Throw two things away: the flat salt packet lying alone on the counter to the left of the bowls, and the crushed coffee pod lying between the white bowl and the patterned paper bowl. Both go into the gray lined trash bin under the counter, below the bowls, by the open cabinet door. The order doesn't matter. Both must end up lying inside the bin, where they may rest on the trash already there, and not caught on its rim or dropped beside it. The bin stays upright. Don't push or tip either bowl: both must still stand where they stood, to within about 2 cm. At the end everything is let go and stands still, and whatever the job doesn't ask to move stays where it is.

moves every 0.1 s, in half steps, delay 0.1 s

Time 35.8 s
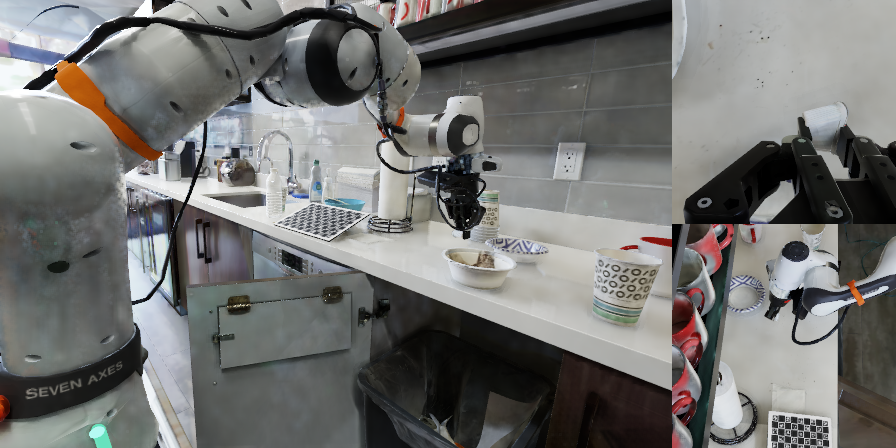C512 R587549465515598513468493594024e489469376

R485466487
R488494492
R491508498
R494510499
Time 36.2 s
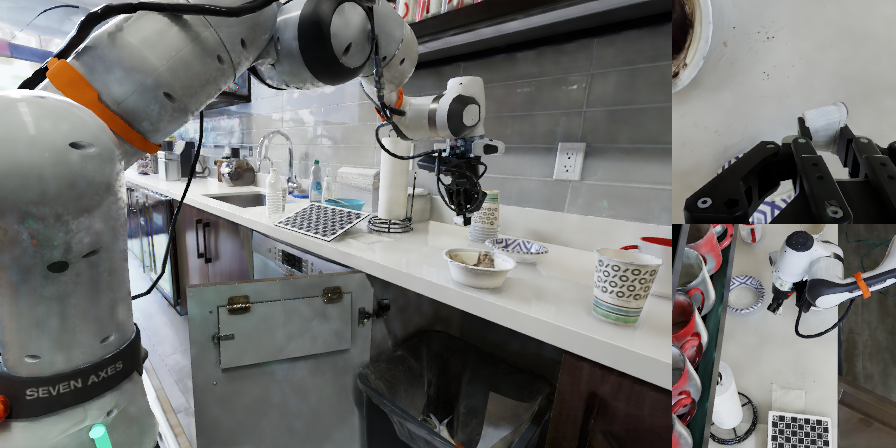C512 R585544463515598512468493594024e487464375

R496506501
R498502502
hold
hold
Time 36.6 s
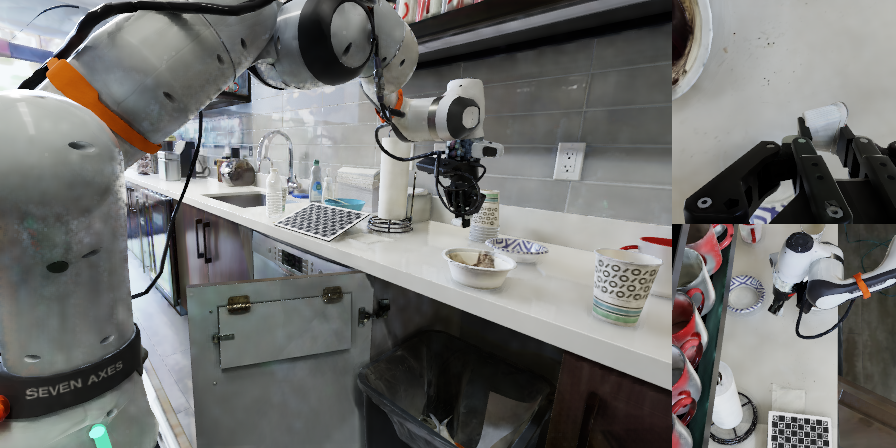C512 R585545463514598512468493594024e487464375

hold
hold
hold
R503500503
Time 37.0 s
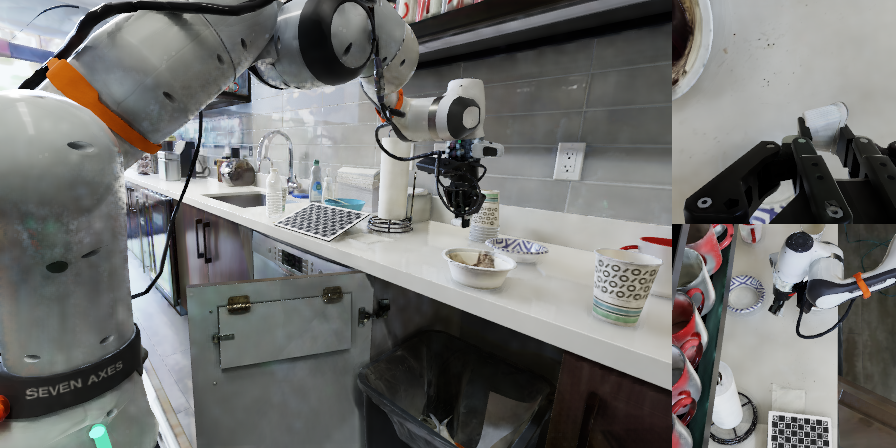C512 R584545463513598512467493594024e487464374

R485490481
R466480460
R464478457
R449474440
R439476430500502498490
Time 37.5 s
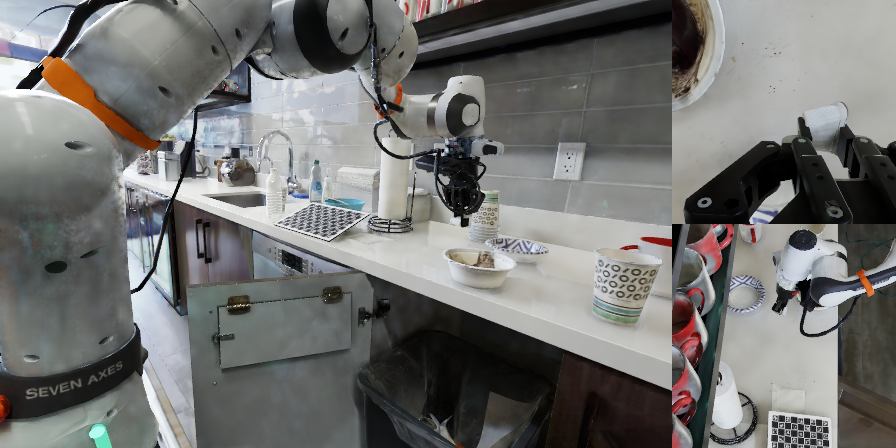C512 R582543459513598512467493594024e485458371

R428480418
R439484432
R434490427
R431494423
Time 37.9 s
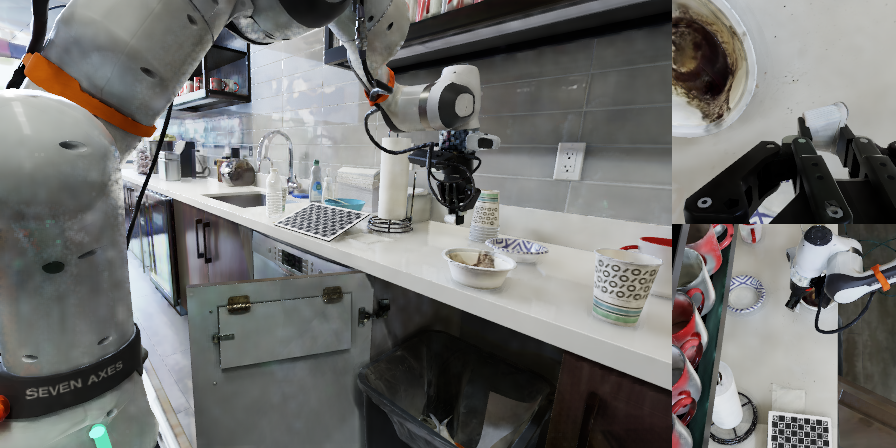C512 R575540451512599511468493594024e480449366

R428496416
R439496432
R439494428502502498490
R436494426
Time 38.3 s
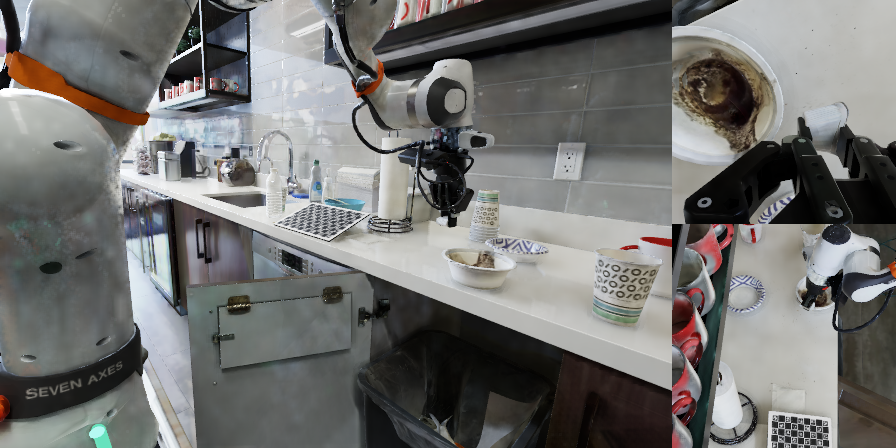C512 R567540441512599510468494595023e473440360

R430496419
R444494435
R441494431
R439492430
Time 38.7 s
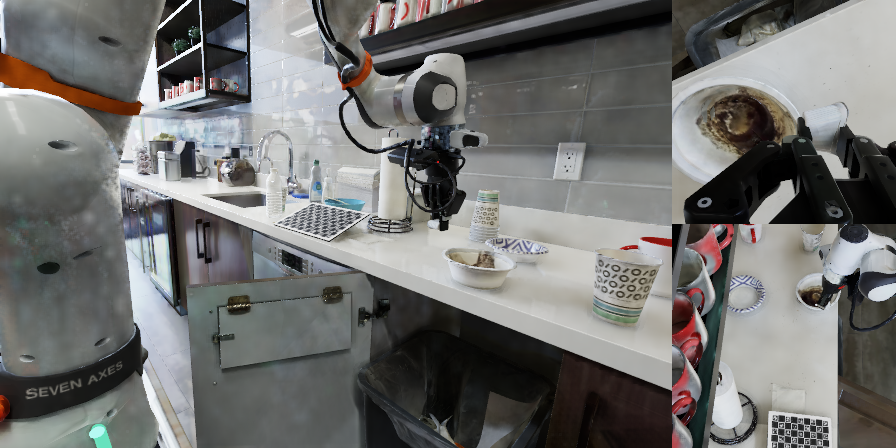C512 R559540432511599510468494595023e466434354

R433494421503502495490
R447492436503502495490
R446498434503502493490
R444504433503502493490
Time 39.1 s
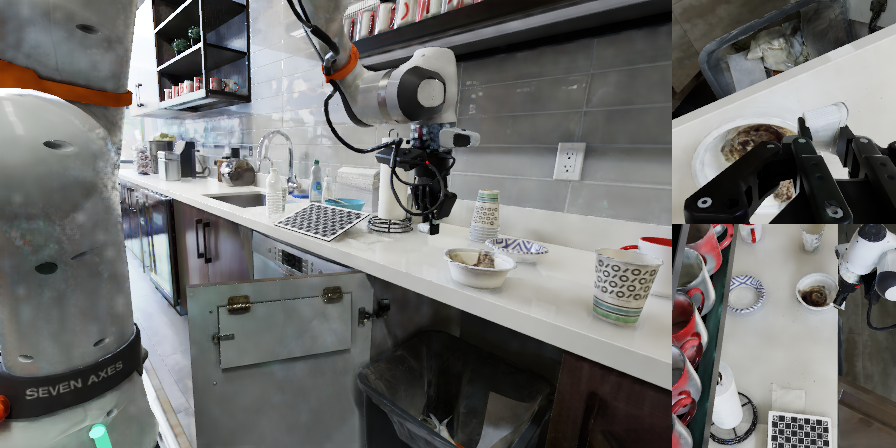C512 R551541423510599509469494595023e458429349

R438512424503502493490
R451508439505502495490
R456520442505502493490
R461534445505502493490
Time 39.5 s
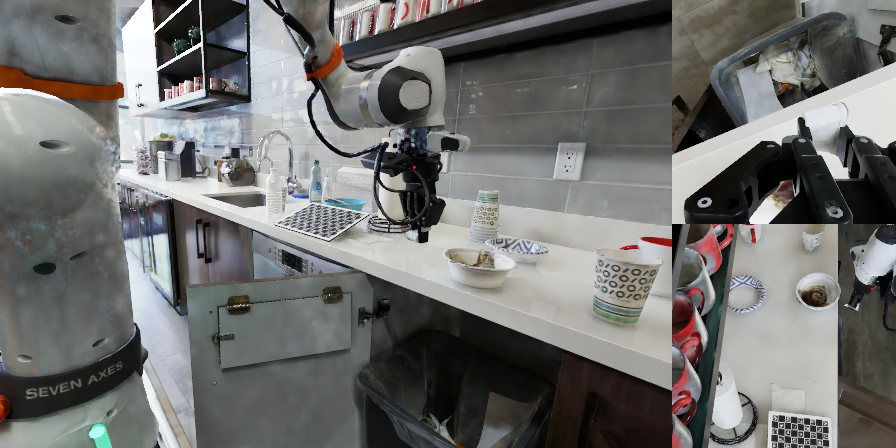C512 R543544414510599509469494595023e452426345

R460550441504502491490
R469540456505502493490
R478550466506502492490
R486558476506502490490
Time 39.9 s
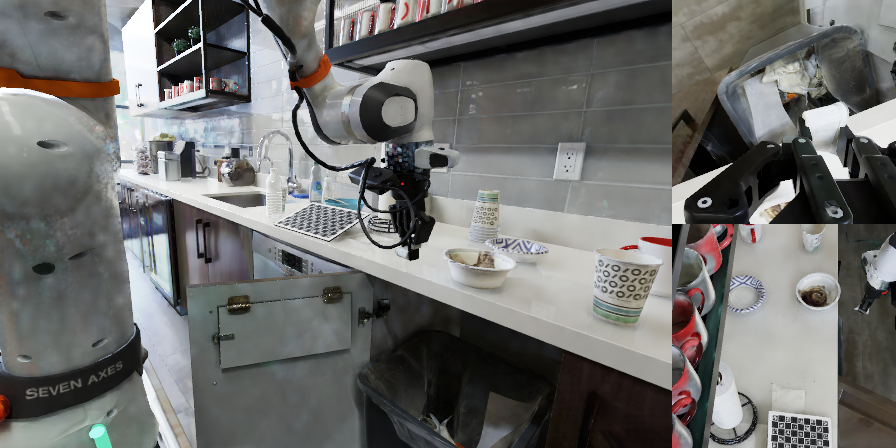C512 R538552408511599510470494595023e450425343

R491574479506502490490
R496560484505502493490
R504570491505502493490
R512576497505502493490
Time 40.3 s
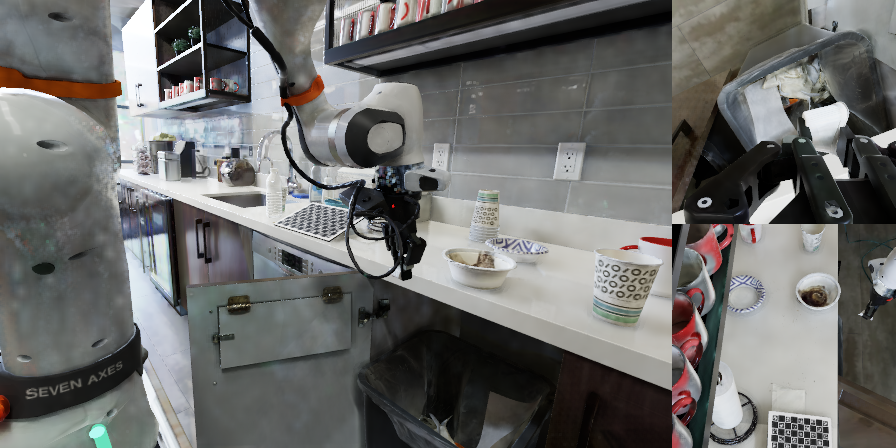C512 R535562405513599511471493595023e453426345

R515590501506502490490
R513574503505500493490
R513578503505500493490
R513580505504500491490
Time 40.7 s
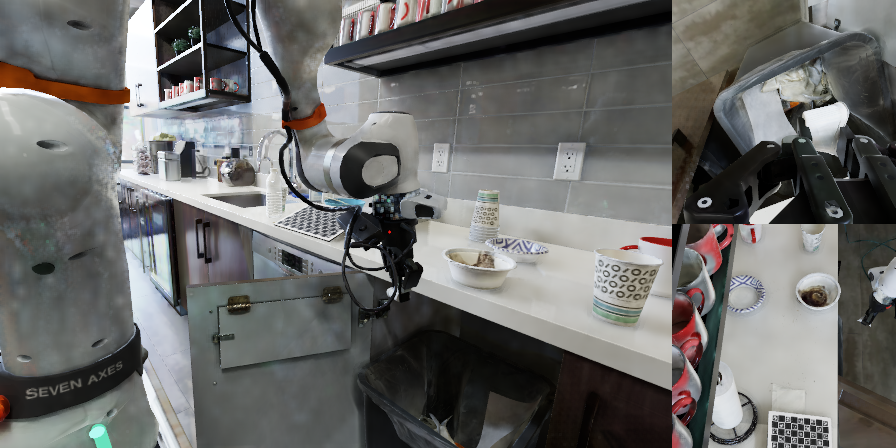C512 R535573405514598513471492595023e460430349

R515588505504500491490
R513572503502500491490
R512578506502500491490
R512582509504500491490
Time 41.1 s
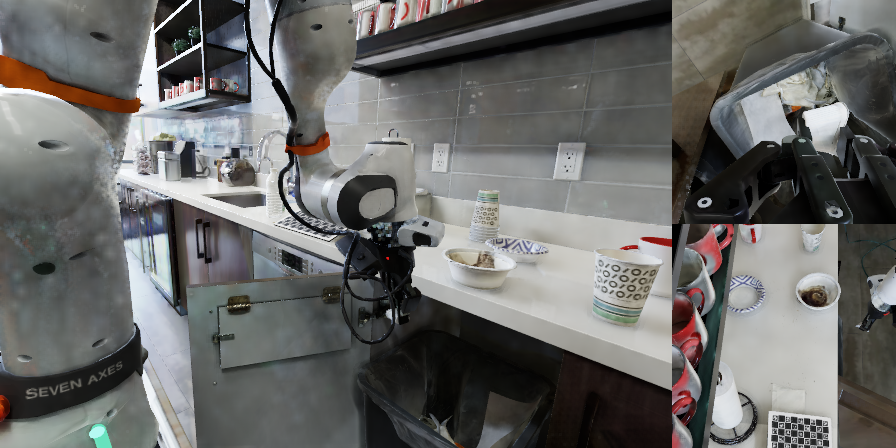C512 R535585403516598514471492595023e469435354

R513590513504500491490
R514572515504502491490
R518578516504502491490
R521582520506502490490
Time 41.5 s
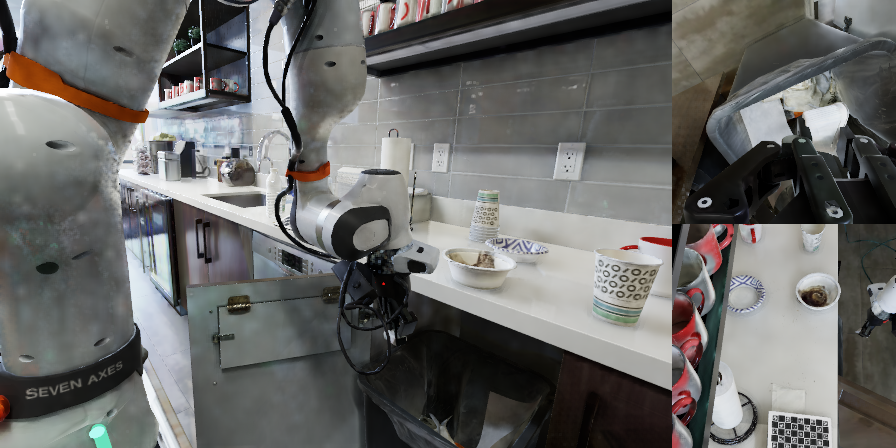C512 R535596403518597514471491595023e476442359

R523592521508500488490
R520576518506500490490
R529578526508500488490
R539580534508500488490
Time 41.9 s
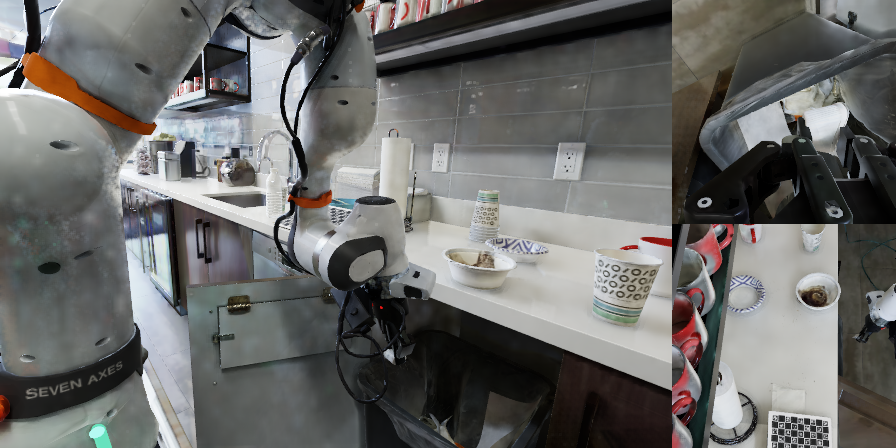C512 R535607404521596516471490595023e483451364

R547586543509500486490
R539568536508500488490
R547568543509500486490
R554566549511500483490
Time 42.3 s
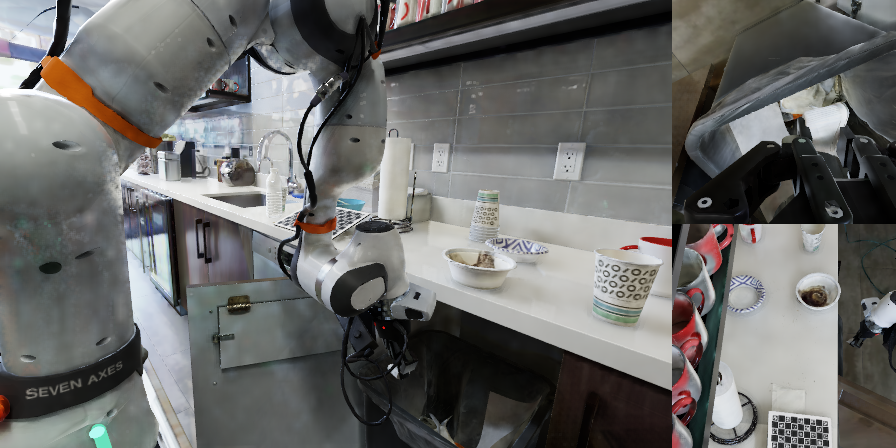C512 R539617407525595519470489595023e490462369

R564568557513500483490
R552556550511500485490
R555560551511500485490
R559560554511500485490
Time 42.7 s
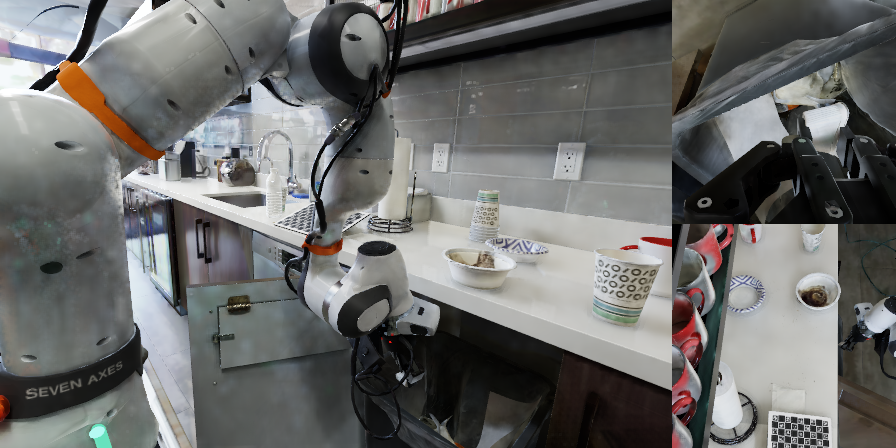C512 R546625413530593523470487594023e494473372

R566564563513500483490
R553550552509500486490
R550560550509500488490
R550566550508500490490
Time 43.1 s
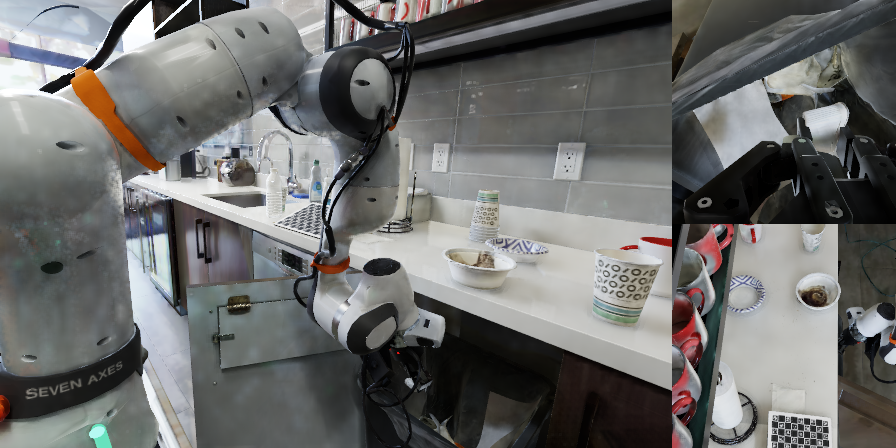C512 R553633418533591526469485594023e496483375

R552566550506502490490
R550578550505500493490
R548586549
R540578542
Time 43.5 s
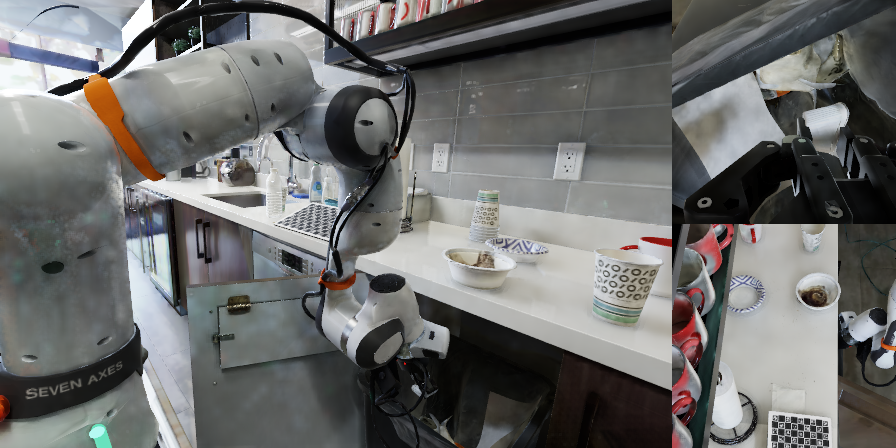C512 R558642424535590527468484594023e498494376

R539576538502502498490
R535568535
R532562534500500498490
R529552530
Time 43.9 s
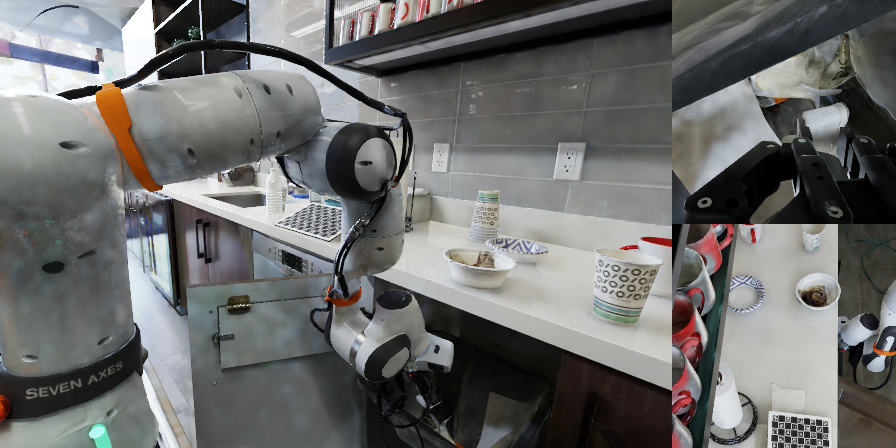C512 R562651427535590527469484594023e498504377

R525542527
R519536522
R517532519
R514530517500500498490
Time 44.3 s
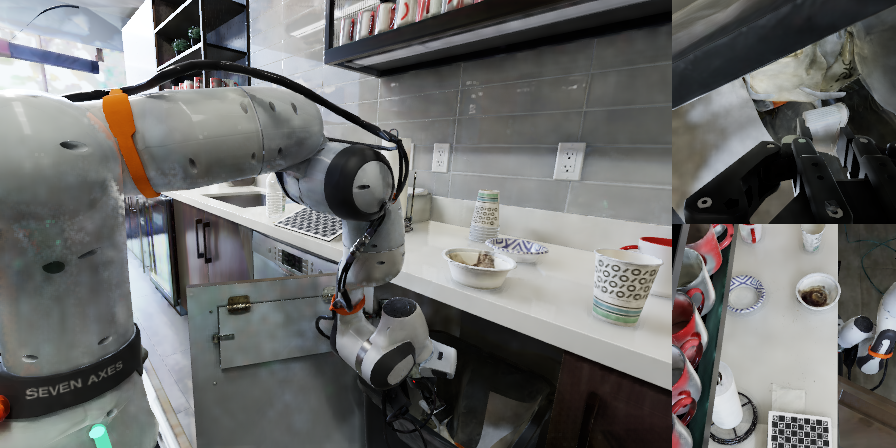C512 R565656429534590527469484594023e498511377

R512528518
R512526518
R512524518
R507520515
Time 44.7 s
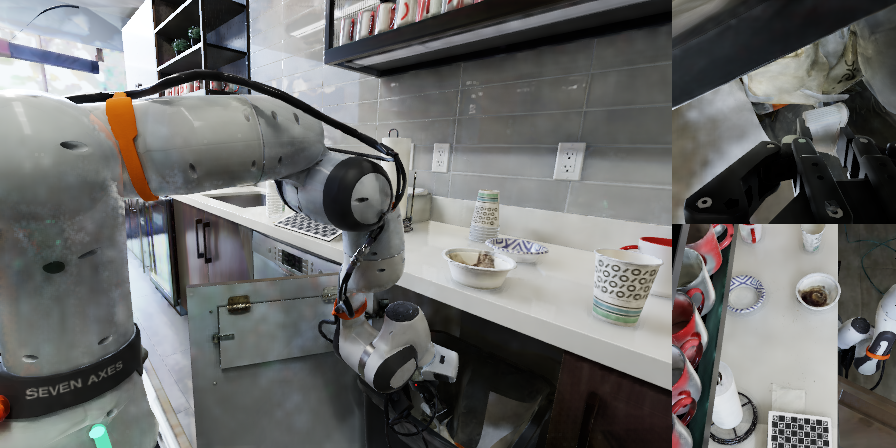C512 R566659430534590527469484594023e498514377

R505516513500500498522
R502512510498500498522
R502510510498500498522
R502506508500500498515
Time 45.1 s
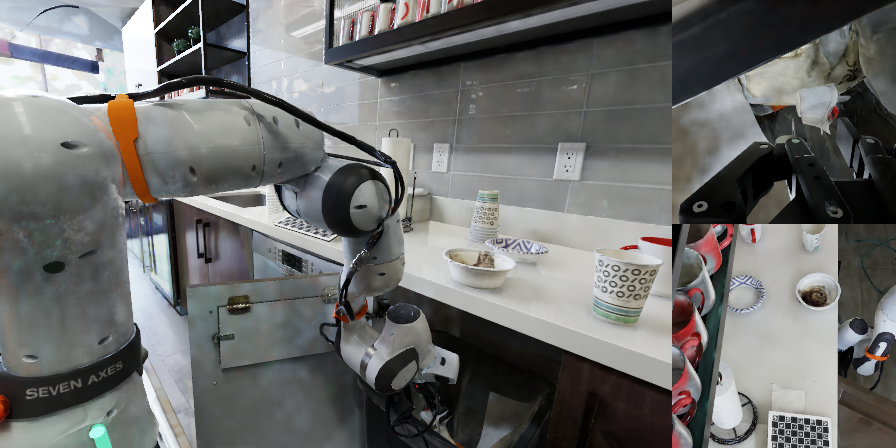C512 R567660431534590527469484594040e497516377

R502506508500500498505
R501506506
R501506504
R500504502
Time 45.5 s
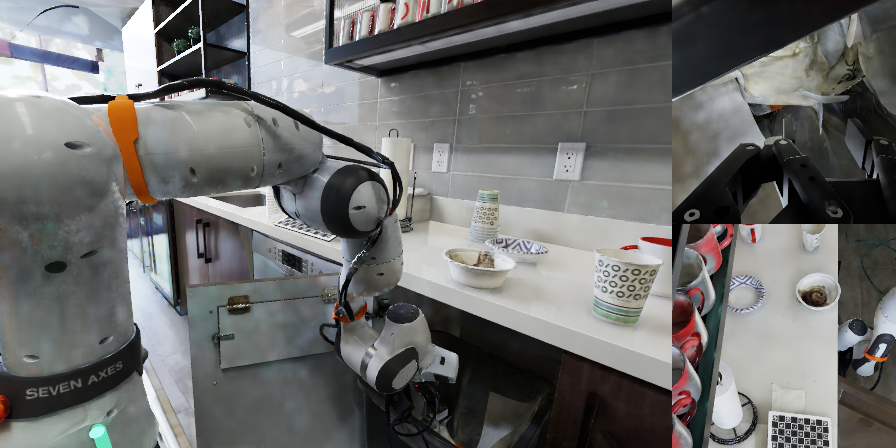C512 R567661432534590526469485594046e496517377

hold
hold
hold
hold
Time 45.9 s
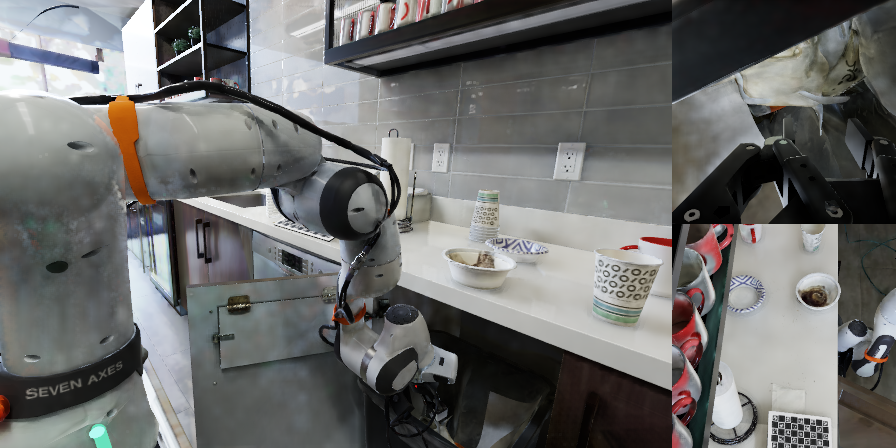C512 R567661432535590526469485594045e496517378

hold
hold
hold
hold
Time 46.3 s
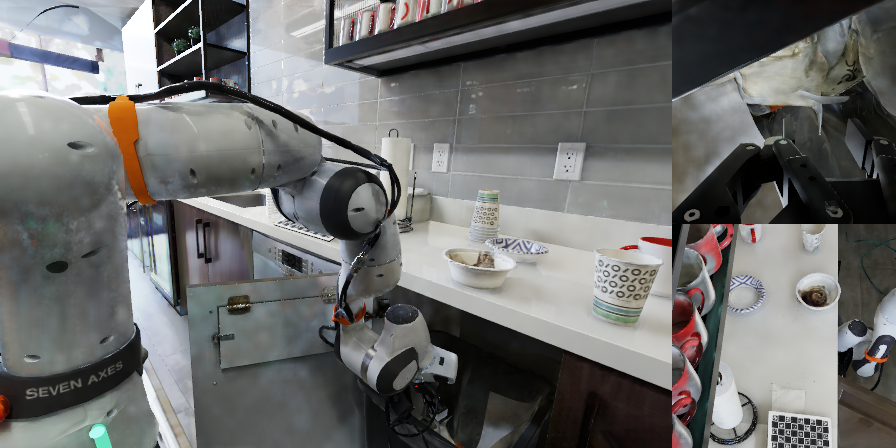C512 R567661432535590526469485594045e496516378

R487470487502502498500
R476442477
R457402463503500495500
R441368450503500495500
R424350435
R431378442
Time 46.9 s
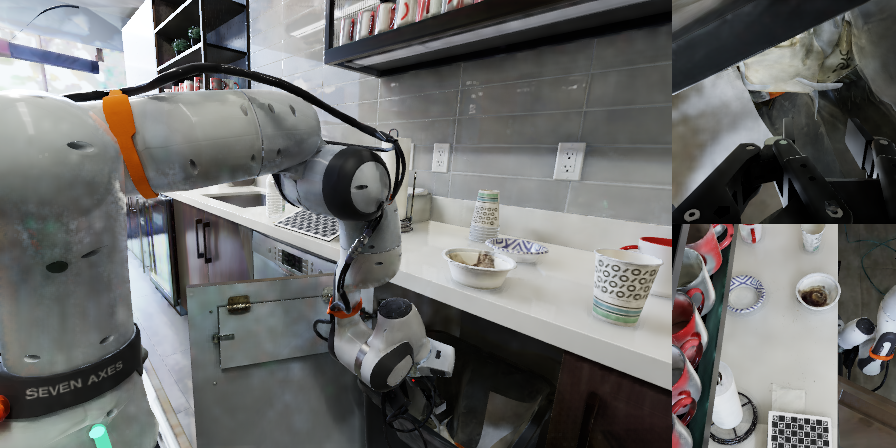C512 R564650429539587529468483593045e497506378

R421376434495500507500
R409378424492500512500
R396372413489500515500
R412398430491500512500
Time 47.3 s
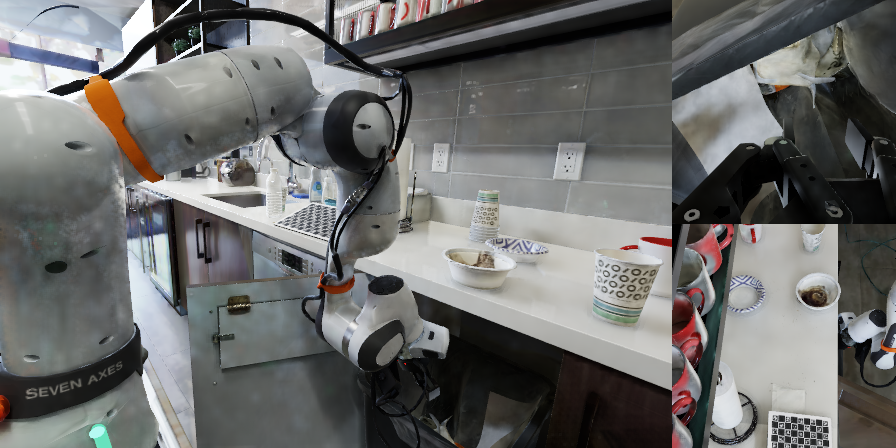C512 R556636421536589527469484594045e496488377

R408392427489500515500
R405388423486498520500
R407368423484498522500
R429388438489498517500
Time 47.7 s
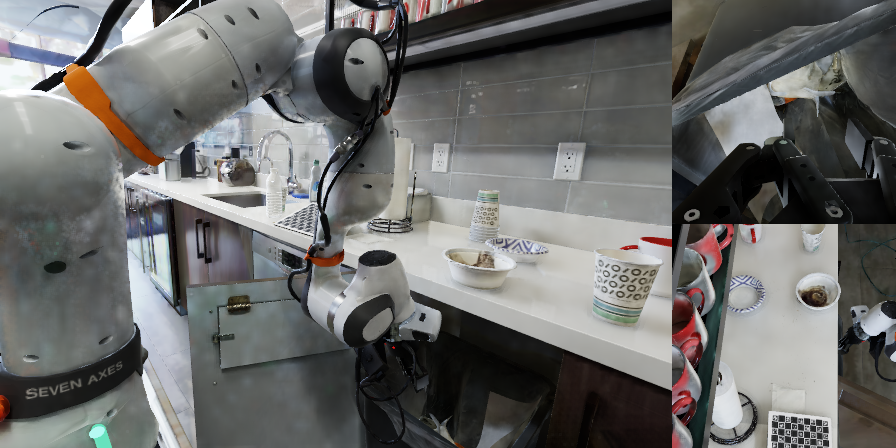C512 R546624412530593522470487595045e492471373

R432370446489500515500
R443358457491500514500
R450340468491498514500
R460322476492498512511
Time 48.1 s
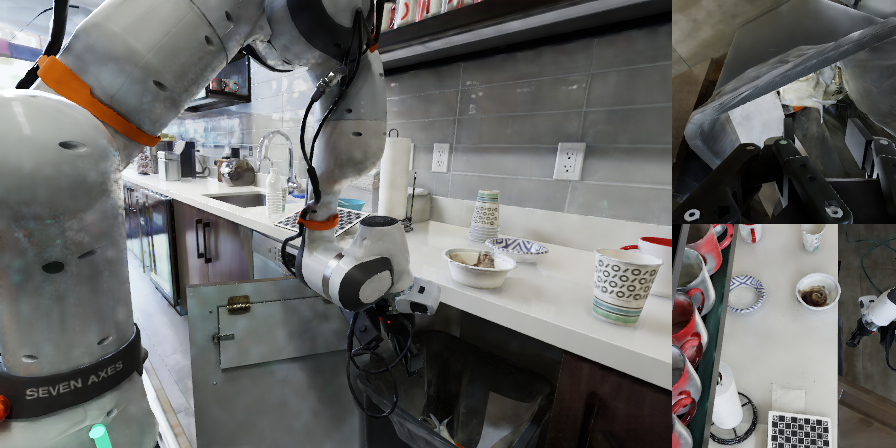C512 R541608407523596517471490595045e484454366

R467358481494498510511
R467358479495498507508
R462360478495498507519
R462350476495498507519
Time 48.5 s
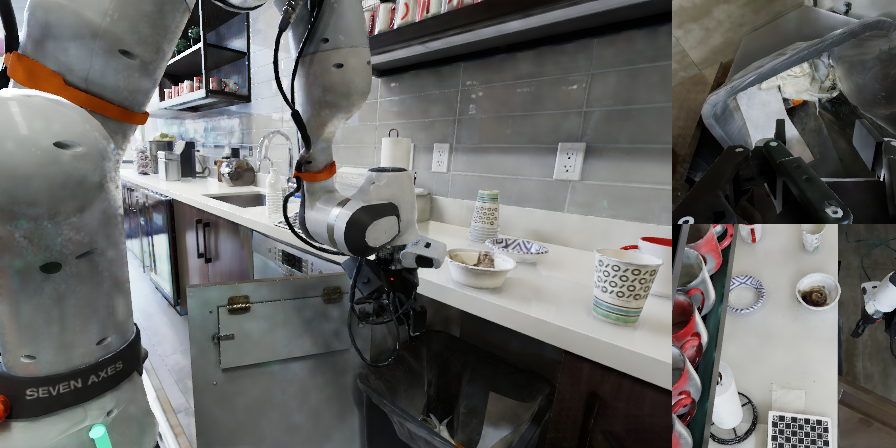C512 R539588406519597514472492596057e472438357

R464356477495498507531
R467368479497498505525
R467408483498498502516
R471448488500498502507
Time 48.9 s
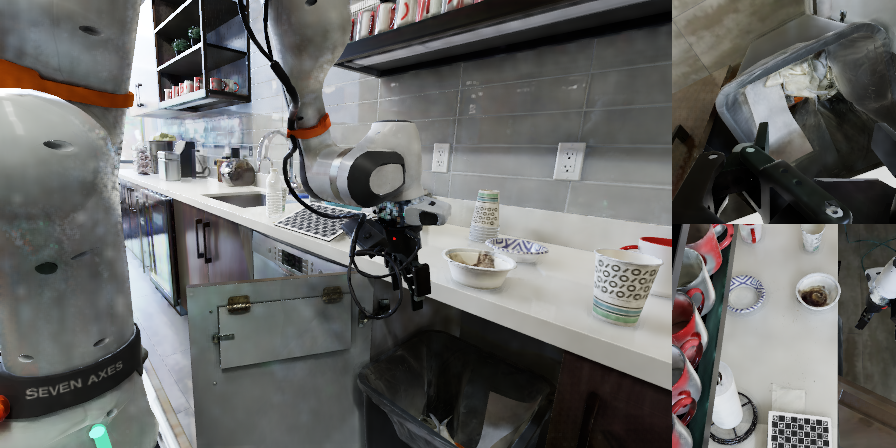C512 R538570404517598511472494596088e461430349

R474478492
R478494495
R481496496
R484494500
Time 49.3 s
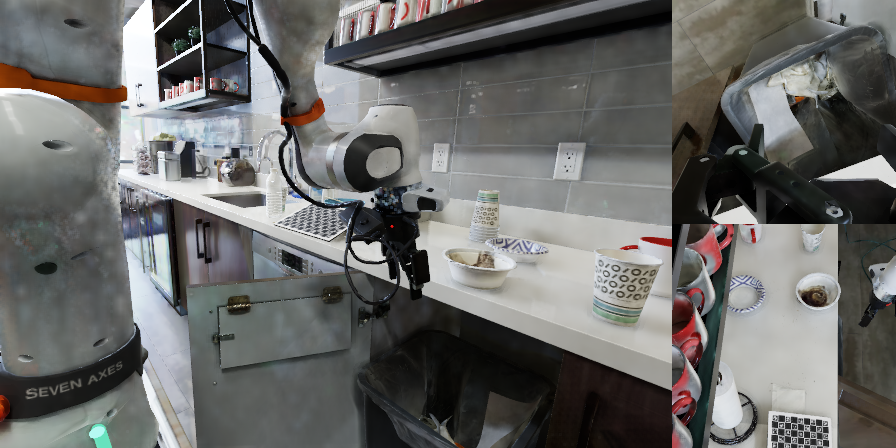C512 R536568403516598511472494596088e457428347

R488492501
R492490500
R496492499
R500494498
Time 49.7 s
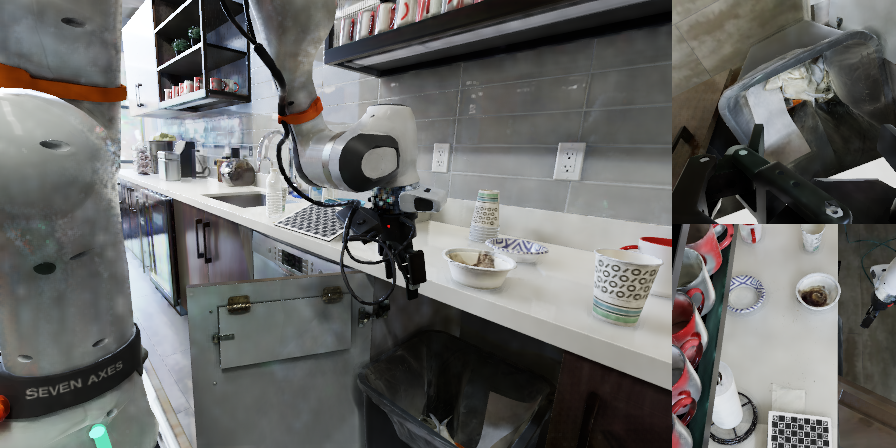C512 R534567403516598512472493596088e456427346

hold
hold
hold
hold
